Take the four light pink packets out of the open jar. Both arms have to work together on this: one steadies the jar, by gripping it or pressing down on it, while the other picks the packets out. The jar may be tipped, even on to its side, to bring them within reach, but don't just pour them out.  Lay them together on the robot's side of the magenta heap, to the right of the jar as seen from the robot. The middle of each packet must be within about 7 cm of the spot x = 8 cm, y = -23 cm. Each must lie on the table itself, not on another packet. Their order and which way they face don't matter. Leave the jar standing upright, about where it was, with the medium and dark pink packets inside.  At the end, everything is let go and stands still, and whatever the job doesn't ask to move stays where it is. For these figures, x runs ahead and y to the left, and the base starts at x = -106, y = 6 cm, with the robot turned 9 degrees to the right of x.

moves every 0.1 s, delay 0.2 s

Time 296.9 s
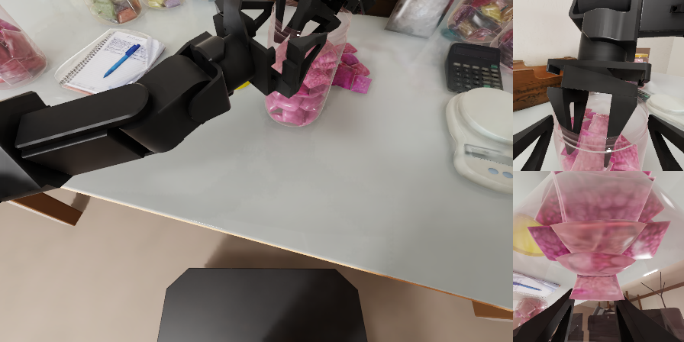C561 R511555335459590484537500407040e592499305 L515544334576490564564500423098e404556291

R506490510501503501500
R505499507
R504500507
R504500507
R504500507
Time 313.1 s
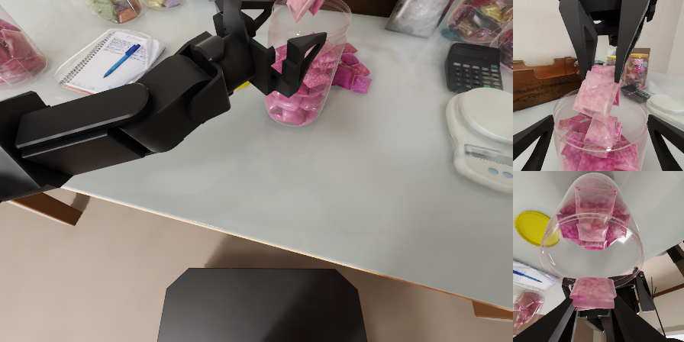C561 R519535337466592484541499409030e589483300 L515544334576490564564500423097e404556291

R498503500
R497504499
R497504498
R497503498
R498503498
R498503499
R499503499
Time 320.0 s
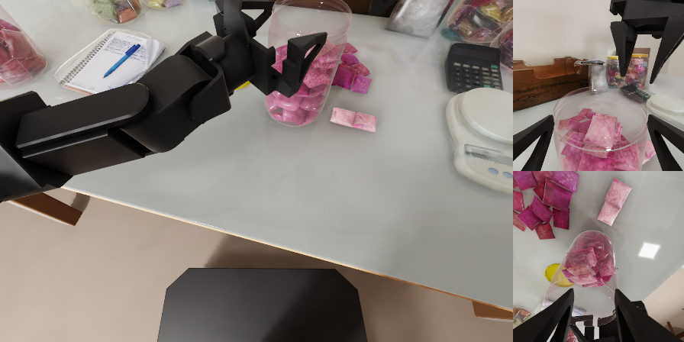C561 R536538334484599505510507401041e604477288 L515544334576490564564500423097e404556291

R478496507501489485500e446473509
R481495507502489484500
R481498507501489486500
R483510506501493491500
R482517506500497497500e472501508
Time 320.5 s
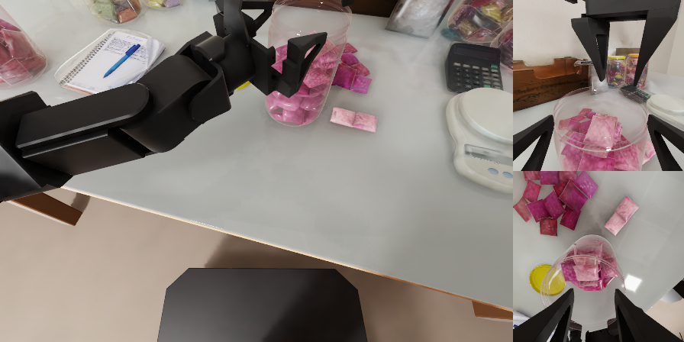C561 R527538337510599506533502405041e582469295 L515544334576490564564500423097e404556291

R487521503499498499500e479504508
R495519503
R498516500
R500515499
R500511498
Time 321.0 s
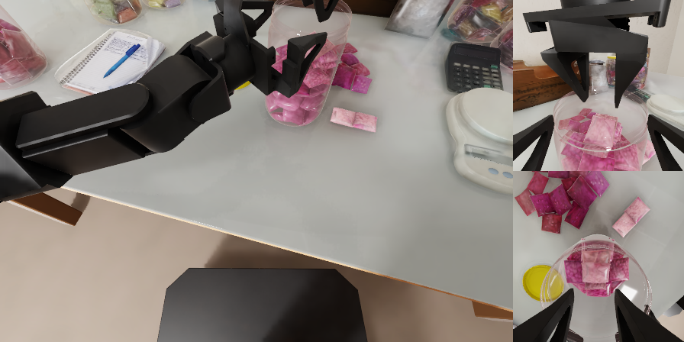C561 R522545339516598507537501407041e571469299 L515544334576490564564500423097e404556291

R499510496
R499509496
R499509496
R499509496
R499508495
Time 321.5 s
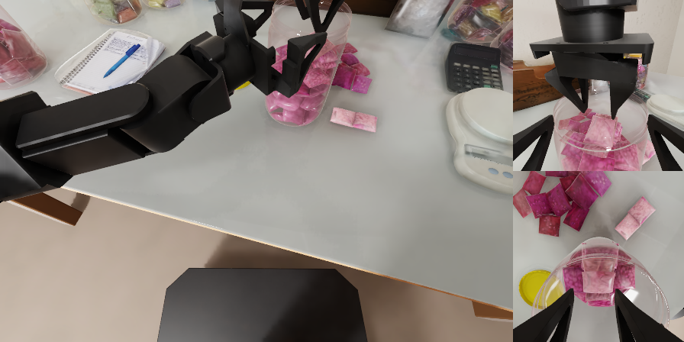C561 R522550341516598508537501407041e571472300 L515544334576490564564500423097e404556291

R500506495
R500503495
R499502494
R499502495
R499502494
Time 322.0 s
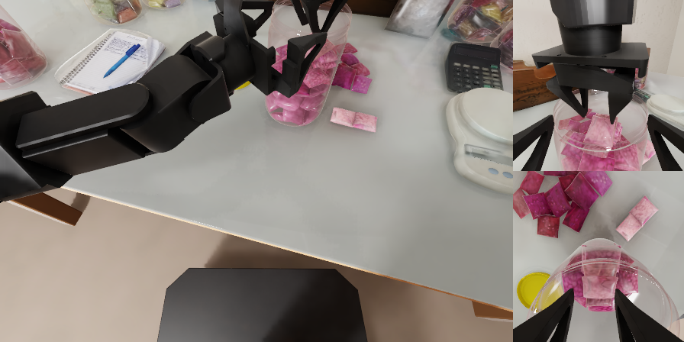C561 R523552341517598507536501407041e571474301 L515544334576490564564500423097e404556291

R499502494
R500502495
R499501497
R499500499
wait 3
R501503500
R502506500
R503507501
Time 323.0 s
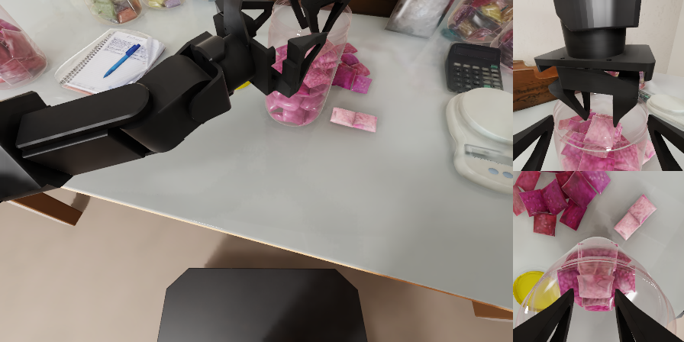C561 R522552340516598507537500407041e572474301 L515544334576490564564500423097e404556291

R504507501
R504506502
R504507501
R502504501
hold
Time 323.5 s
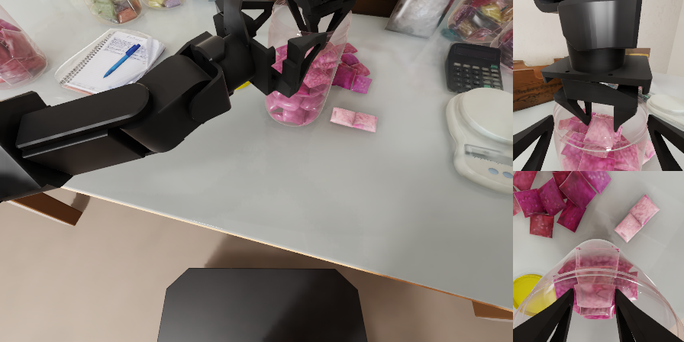C561 R524556340516598507537500407041e573476302 L515544334576490564564500423097e404556291

hold
hold
hold
R500499501500500499482
R500499501501500499482
R500499501501501500491
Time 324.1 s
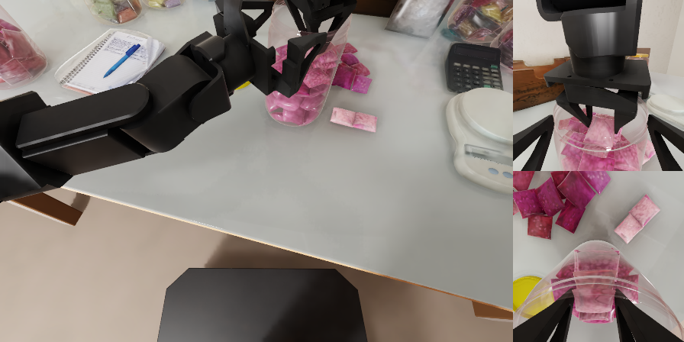C561 R524557340516599506537500407037e573477303 L515544334576490564564500423097e404556291

hold
R500500500500500499495
R500500499500500499495
R497491498500500500505
R495481497
R490468497
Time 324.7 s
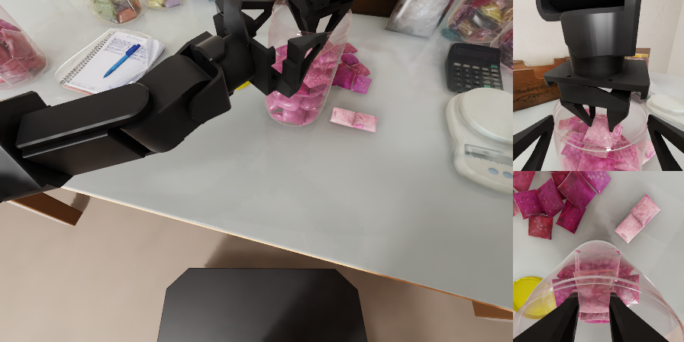C561 R524556340516598506537500407028e573476302 L515544334576490564564500423097e404556291

R489460498
R489456500
R493453503
R498469508503502500500
R500487509503502500500
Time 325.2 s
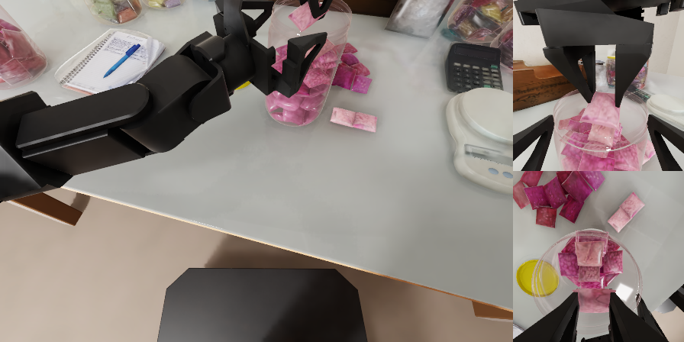C561 R520541336516599505539498408028e570468298 L515544334576490564564500423097e404556291

R500500504
R499502503
R499501503
R499501503
R500501503
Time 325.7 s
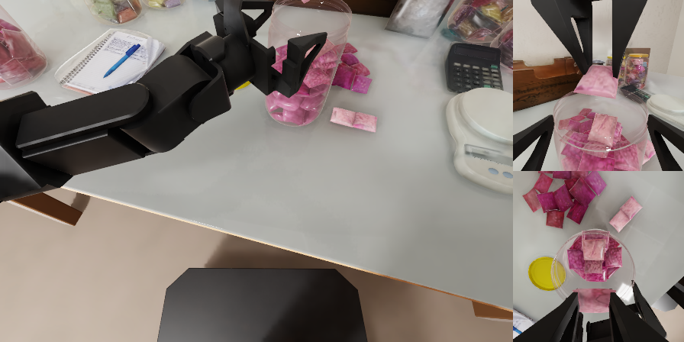C561 R520535337515599507538501407028e569464295 L515544334576490564564500423097e404556291

hold
hold
hold
hold
hold
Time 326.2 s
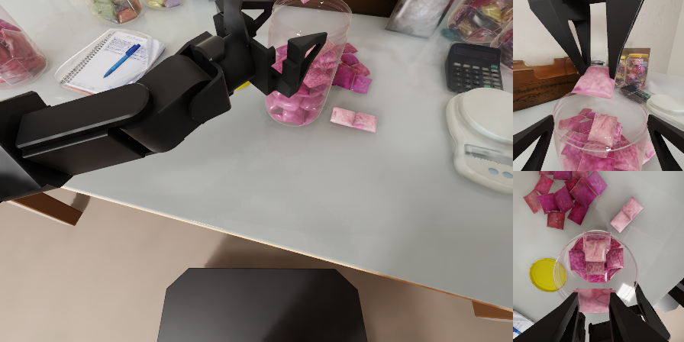C561 R520535338516599507537501407028e570464295 L515544334576490564564500423097e404556291

R510500503500506505500
R521500505499512510500
R531500506499515512500
R535500505499516513500
R530501502499514512500
R527502500498513512500
R528502501498513512500e545518491
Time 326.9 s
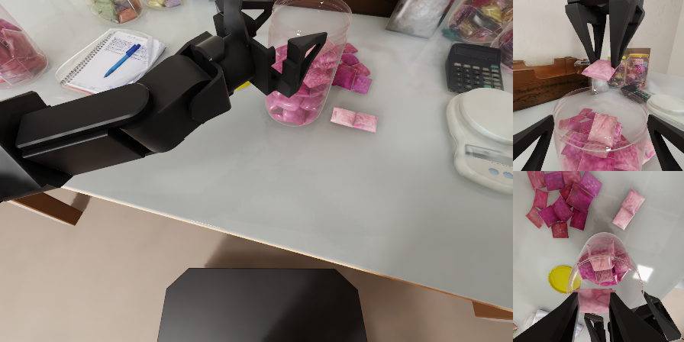C561 R529534343500600506515506401028e583466293 L515544334576490564564500423097e404556291

R529503502498514512500e546522490
R526502501498513514500
R526499501499513513500
R522499500500513514500
R520504499500514514500
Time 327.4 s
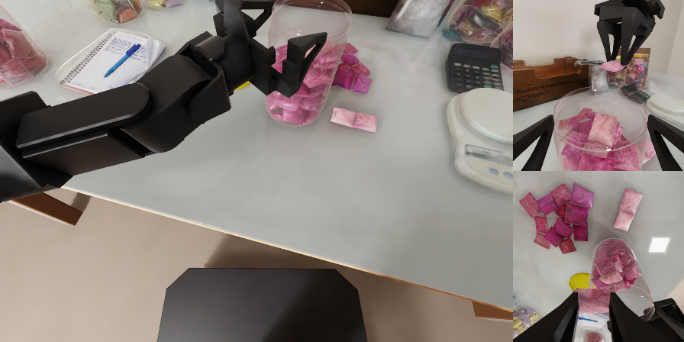C561 R544536346482598506488504401028e601474288 L515544334576490564564500423097e404556291

R513520496499508509500e528525493
R506532494499502504500e520528501
R499532493498500503500
R496529492
R495528495
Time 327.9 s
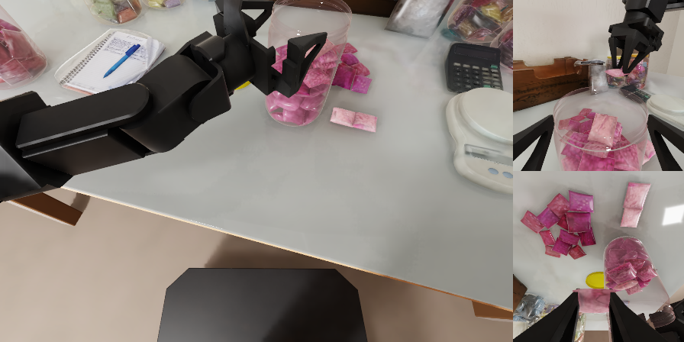C561 R551544348469594510470500405028e612483285 L515544334576490564564500423097e404556291

R494535492
R496526491
R496523491
R495527494e504518504
R493537491e503524507
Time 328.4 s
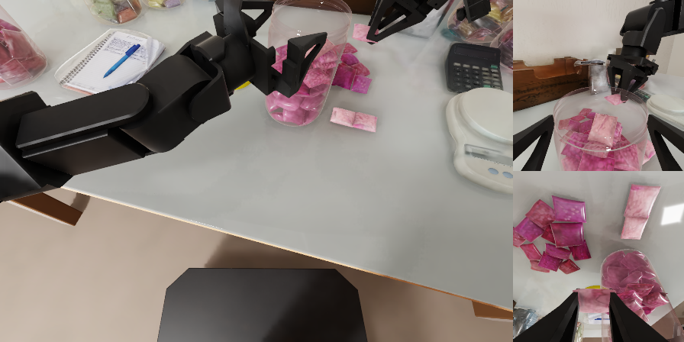C561 R549558348468594511470500405028e613490289 L515544334576490564564500423097e404556291

R493526490
R494520493
R493521497
R493530493
R494525492
